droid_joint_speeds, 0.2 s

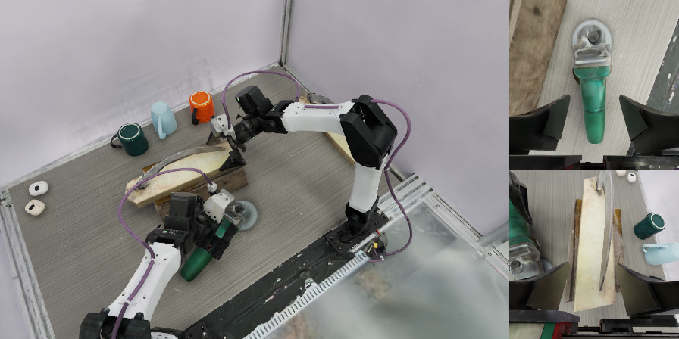R joints 19 100 68 -10 -51 -50, 379 -51 166, 19 89 -42, 97 -9 24, 88. L joints -41 74 42 -20 21 25, 199 67 98, 18 -65 -74, -96 -28 1, 88. Camera -163 177 969, 45 -31 -84, -56 -83 0

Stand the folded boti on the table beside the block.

[0.08, -0.05, -0.26, 0.61, 0.17, 0.13, 0.00, 0.01, 0.00, -0.01, 0.01, 0.00, 0.00, 0.00]
